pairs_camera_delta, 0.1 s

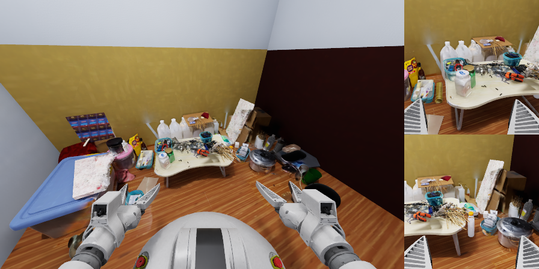R 288 200 489, 1 -23 97, 100 0 -1, 119. L -242 214 497, -1 -21 98, 100 -1 1, 119. Base. Camera 706, 0 -84 -55

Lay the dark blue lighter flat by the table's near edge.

R: position x=+0 y=+0 z=+0 | L: position x=+0 y=+0 z=+0 | base forward=+10 left=+0 turn_left=-0.6
